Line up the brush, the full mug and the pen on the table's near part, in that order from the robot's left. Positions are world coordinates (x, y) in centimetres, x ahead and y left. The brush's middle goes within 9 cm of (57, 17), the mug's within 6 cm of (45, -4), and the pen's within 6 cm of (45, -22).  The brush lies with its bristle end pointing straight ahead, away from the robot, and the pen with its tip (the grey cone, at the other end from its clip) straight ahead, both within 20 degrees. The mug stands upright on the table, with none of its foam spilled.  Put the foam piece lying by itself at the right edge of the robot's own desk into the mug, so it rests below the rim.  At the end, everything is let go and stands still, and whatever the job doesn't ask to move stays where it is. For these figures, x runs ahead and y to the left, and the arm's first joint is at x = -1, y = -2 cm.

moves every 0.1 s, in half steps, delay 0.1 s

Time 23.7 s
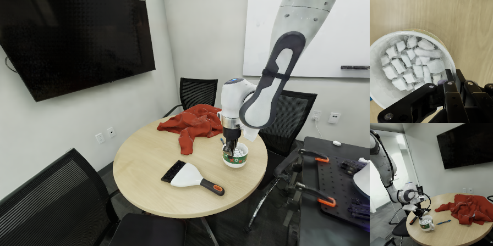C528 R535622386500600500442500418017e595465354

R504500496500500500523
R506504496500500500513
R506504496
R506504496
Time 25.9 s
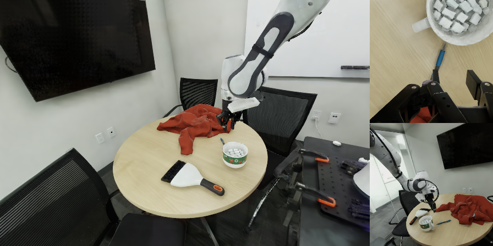C528 R542607425499600504403500476041e601464359

R487614573490542498500
R482610545492526498500
R479578525494514500500
R477548513496508502500
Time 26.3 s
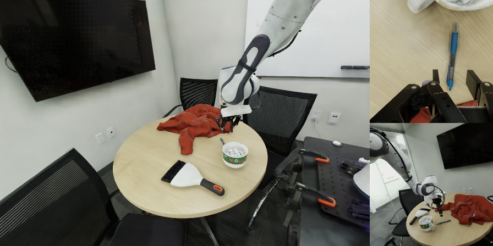C528 R543621433502600502400502492041e594472367

R478524509496506504500
R480512505496504504500
R482508503494504504500
R484510501494502504500
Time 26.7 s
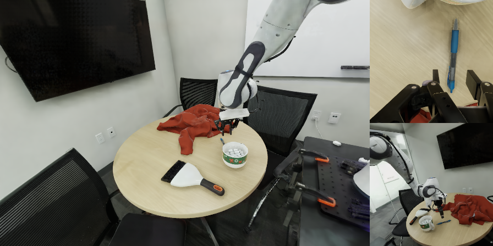C528 R542622434502600502400502494041e592475369

R488510501494502502500
R494510500
R498508500
hold
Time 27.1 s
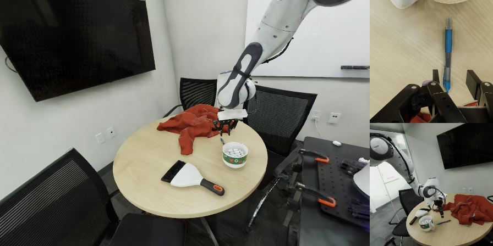C528 R540624434500600501400500496041e592476369

hold
R502496498
R502496498
R502496498
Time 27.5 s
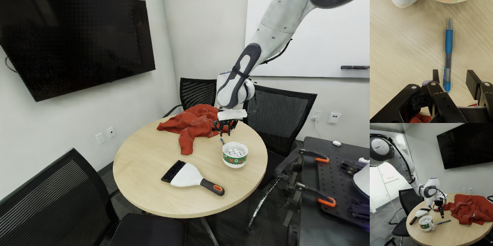C528 R540624434501600499400501495041e591477370

R502496498
R502496498
R502496498
R502496498
R502496498
R502496498
R502496498
R502496498
R502498498
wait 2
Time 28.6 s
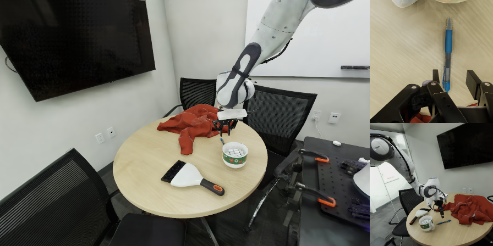C528 R540624434501600499400501495040e591477370

hold
R502518496500498500500
R500536494
R498556494
R494572496502496502500
R490578502
R488578511504498504500
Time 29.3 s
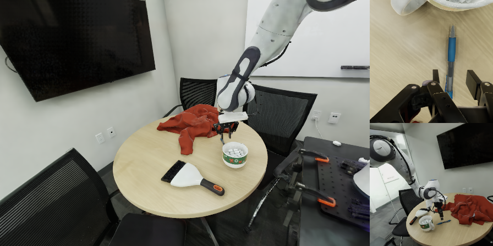C528 R541630431502600498400502493040e590479371

R489570515
R485562519504498504500
R483546521504498504500
R483534521504500504500
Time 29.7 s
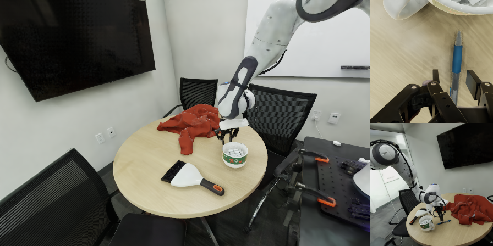C528 R542637431502600497400502493040e588483373

R483524521504500504500
R483518519506500504500
R485518519504500504500
R485518517504500504500
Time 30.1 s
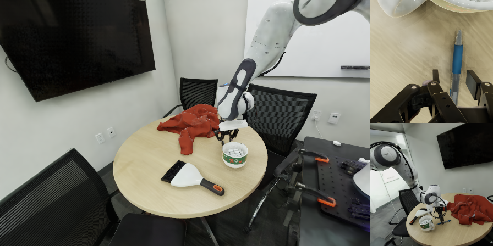C528 R541638431502600498400502493040e587485374

R489518515
R492514510
R496508506
hold
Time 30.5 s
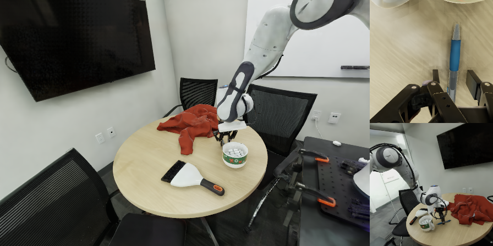C528 R540640433501600499400501493040e586487375

hold
R500494498
R500496498
R502496498
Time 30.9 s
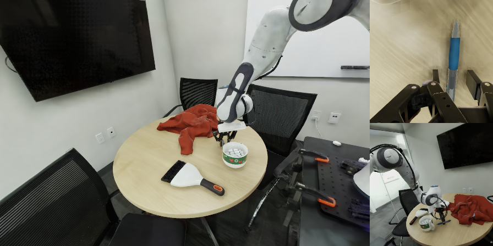C528 R539640434500600500400500493040e586487376

R502496498
R502496498
R502496498
R502496498
R502496498
R502496498
R502496498
R502496498
R504496496
R504498496
R504498496
R504500496
R504500496500500500460
R504500496500500500460
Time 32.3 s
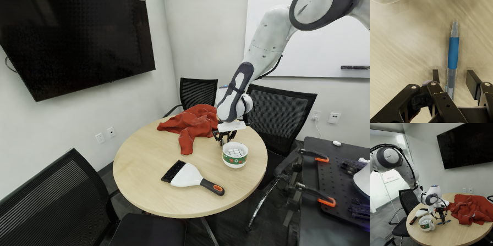C528 R539640433500600500400500493037e586487376

R502498498500500500463
R500498500500500500473
R500500500500500500483
R500500500500500500490
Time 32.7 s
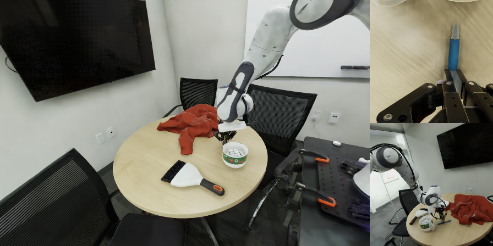C528 R540640433500600499400500493010e586486375

R500502500500500500490
R500500500500500500490
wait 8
R502476502500504500490
R504454502500510500490
R516440501500534500490
R532434499500560498490
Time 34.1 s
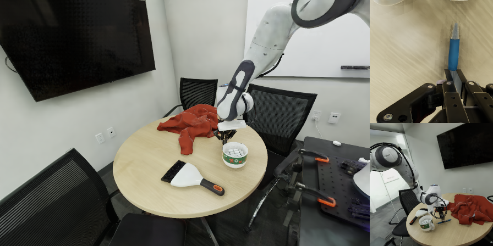C528 R539636434499600500400499497010e587484374

R546446498500580496490
R550458494500590496490
R550472492500594496490
R548482490498596496490
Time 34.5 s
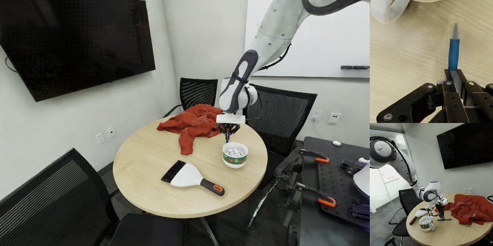C528 R545629435498600500407499537010e589479370

R548488494498596496490
R546490496500598496490
R546492498500598496490
R544494498500598496490
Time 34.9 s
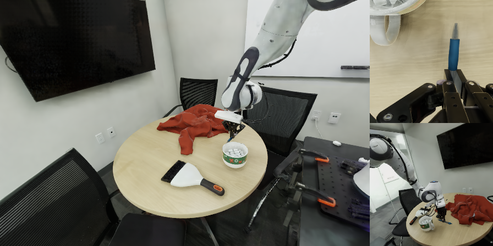C528 R552628435499600500435500576010e589477368

R544494498500598496490
R544496500500598498490
R542498500500596498490
R542498500500596498490
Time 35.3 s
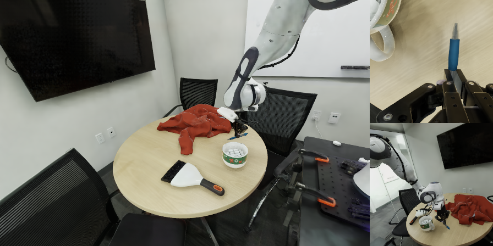C528 R559629435499600499477500597010e588476366

R542502502500598498490
R540504502500598496490
R540514504500594496490
R538524504500592496490
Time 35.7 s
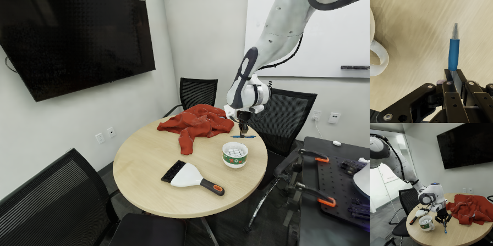C528 R566629435498600499525501597010e588476365

R530540507502574496490
R522554509502558496490
R513556511504536494490
R503556518504520494490
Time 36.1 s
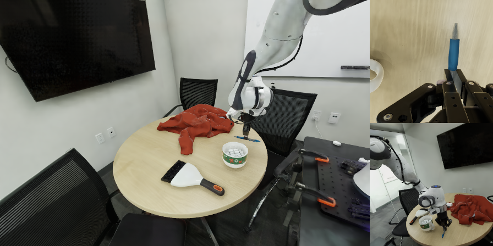C528 R571634433498600497553503585010e586478365

R495542522506512496490
R491528526506508498490
R491518528506506500490
R491512528506506500490
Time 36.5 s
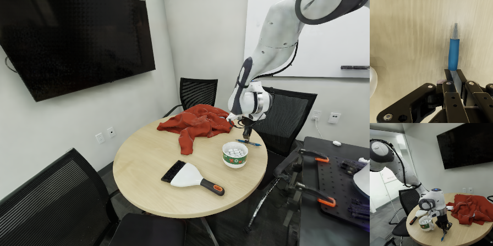C528 R571638432500600497556503583010e584481366

R491510526506506500490
R491508526506504498490
R493510520506504498490
R495508514
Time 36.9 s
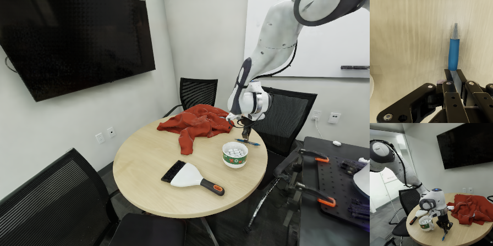C528 R570638435499600499557501582010e583482367

R498506506
hold
hold
hold
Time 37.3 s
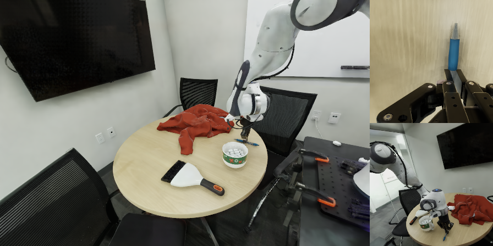C528 R570640436500600500558500582010e582484367

R500496498
R500496498
R500496498
R500496498
R500496498
R502496498
R502496498
R502496498
R502496498
R502496498
R504496498
R504496498
R504498498
R504498498
R502498496
R502500496498500500528
R502500496498500500528
R500500498498500500527
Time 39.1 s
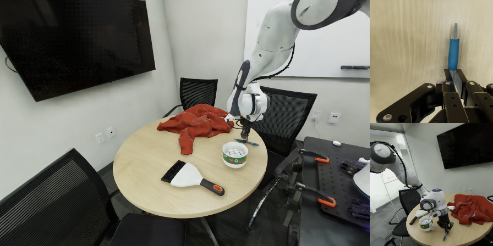C528 R570639436500600500557500582021e582483367

R500500498498500500517
R500500500498500500508
hold
hold
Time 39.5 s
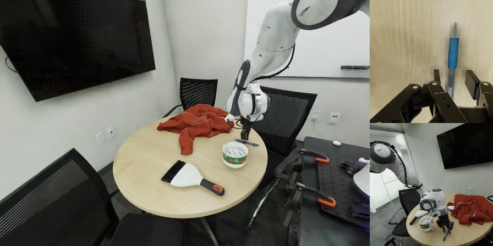C528 R570639436500600500557500582038e582483367

hold
hold
hold
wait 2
R496476502
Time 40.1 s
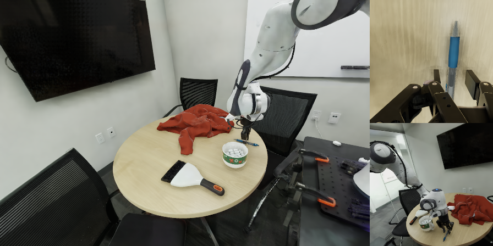C528 R571639435500600499557500582038e583483367

R498452502
R500414500
R504384494500498502500
R521356485500488502500
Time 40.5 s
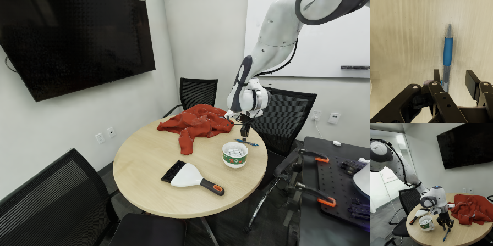C528 R571631438501600500557499582038e586477363

R539338476498478504500
R579352466498456504500
R608370459496440506500
R638416450494420508500
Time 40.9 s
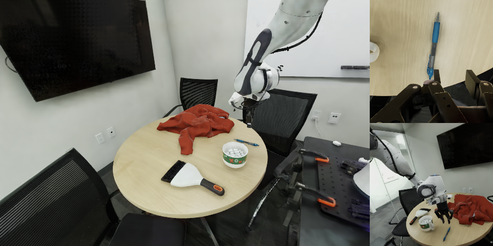C528 R580609438504600501542498591038e599464356

R652450445492408508500
R654476443492400510500
R650488449494396510500
R642490452499396512500
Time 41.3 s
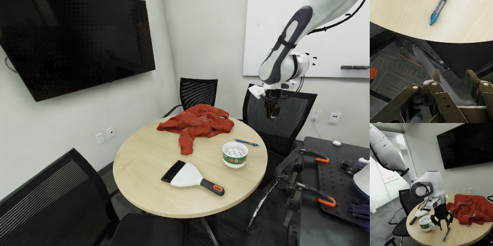C528 R606604430504600495497505600038e618455353

R634490454501394514500
R624490448501394516500
R618488447503394516500
R611488441503396518500
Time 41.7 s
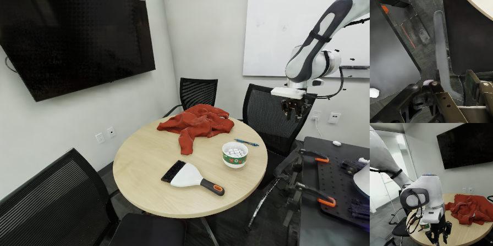C528 R629604421505599492448510585038e635452349

R605488437503396518500
R597488432503396520500
R591488426503396520500
R587492424503398520500
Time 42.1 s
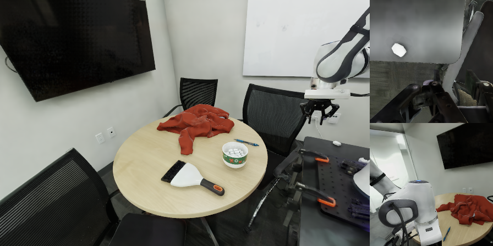C528 R648604409505599491412509548038e652451340

R583494424501402518500
R563504441503418516500
R548512456503436514500
R525510481504458510500
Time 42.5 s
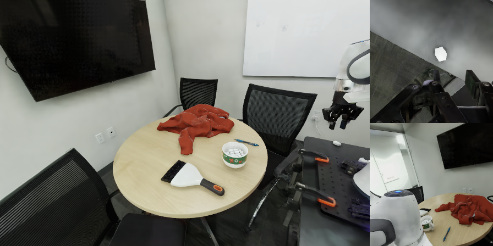C528 R660606397502600491400503508038e663453328

R512504497504474506500
R507498512506486502500
R505496516506490502500
R505496516506492502500
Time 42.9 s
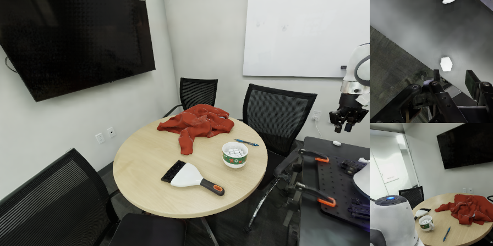C528 R661607395501599490400501499038e665453326

R505496516506494502500
R505496516506496502500
R505498514
R504498508
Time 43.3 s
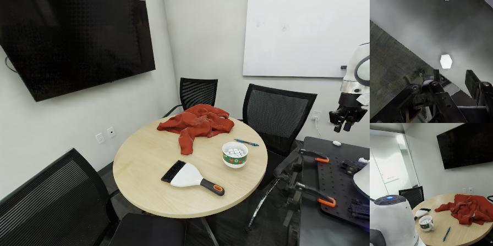C528 R661607397500600492400500496038e665453326

R504500504e504502498
R504500502
hold
hold
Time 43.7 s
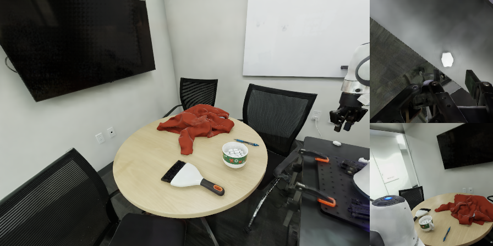C528 R662607397500600493400500497038e665453326

hold
hold
hold
hold
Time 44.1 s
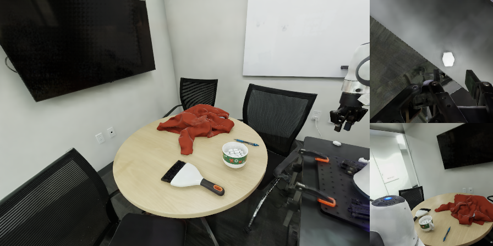C528 R662607397500600493400500496038e665453326

hold
hold
hold
hold
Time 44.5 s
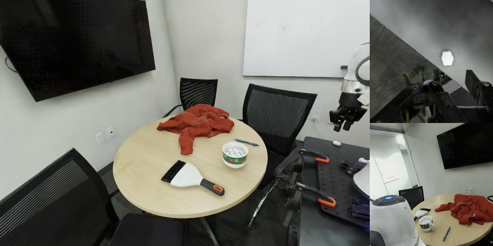C528 R662606397500600493400500496038e665454327

R500518494498490498508
R498534490496476498508
R497550488494470498505
R503560486494472496500
R509564488496480494500
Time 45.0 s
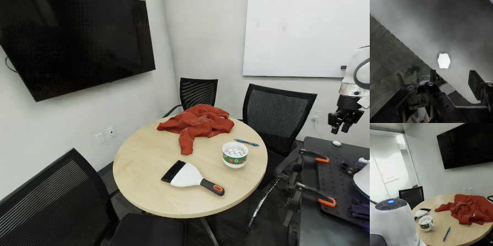C528 R659612396497600491401496486046e664454334

R522562491498486490500
R526556495501490488500e526526579
R524556499502494492500e563536559
R518546501e568534541
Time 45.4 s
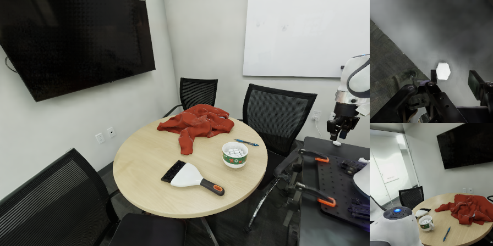C528 R661618394503599489402500479046e661454346

R506538502e561530529
R496524506
R497512514504502504500
R501502518
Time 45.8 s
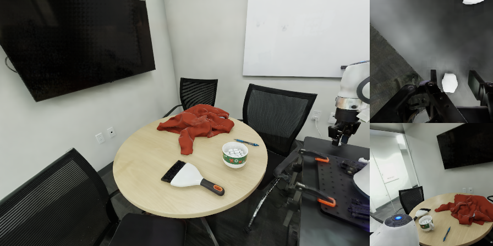C528 R661623392503599488402500479046e667457350

R501498518
R501496518
R499498516
R498498510
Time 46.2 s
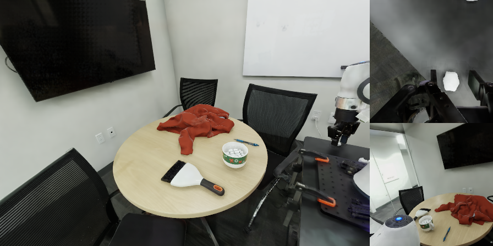C528 R662623394503599489402501479046e668458350

R498500506
hold
hold
hold
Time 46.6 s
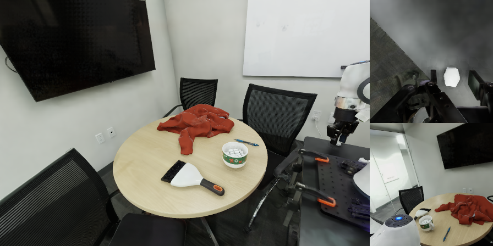C528 R661623395503599490402501480046e668458350

hold
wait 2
R500498500500500500460
R500498500500500500460
R500498498500500500460
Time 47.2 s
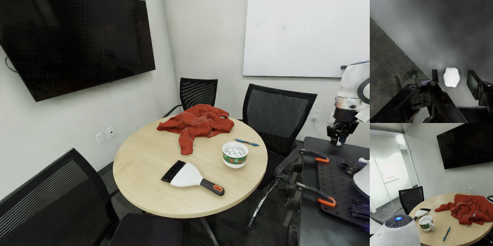C528 R661623395502600490402500480032e668458350

R500500498500500500468
R500500498500500500478
R500500498498500500487
R500500498498500500486
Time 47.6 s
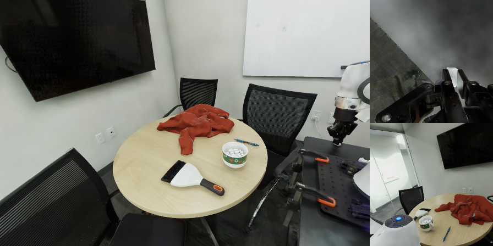C528 R661623395502600490402500480014e668458350

R500500498498500500486
hold
hold
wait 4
R504500496
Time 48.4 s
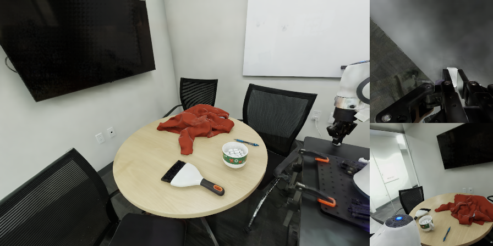C528 R661623395502599490402500480014e668458350

R504500496
R504500498
hold
hold
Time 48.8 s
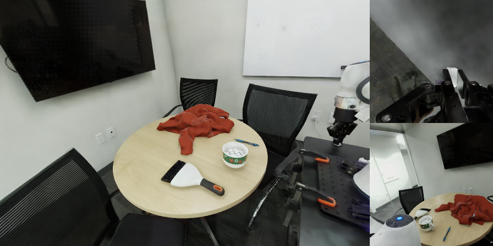C528 R661623395502599489402500480014e668458350

R500474504
R498450506
R486412511502496498490
R480386507502490492490e484472335
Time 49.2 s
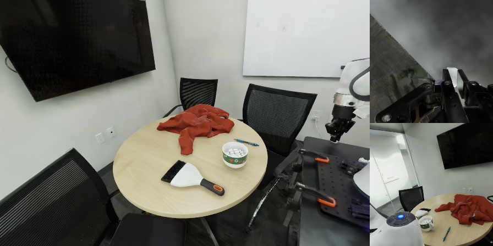C528 R659618399498600491402496481014e665456347

R443388513502482492490e515488343
R404384536504478496490e540498360
R365392566508472500490e530498405
R332402588512470499490e506496452
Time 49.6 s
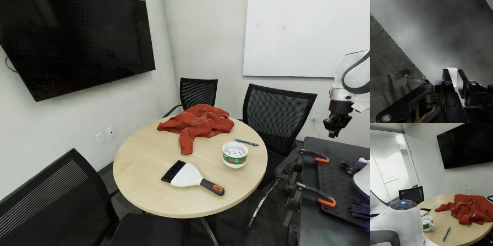C528 R651611398500599487404497472014e661453341

R312422587514468499490e476492499
R309454565510468500490
R323486530504472498490
R335504516502474496490
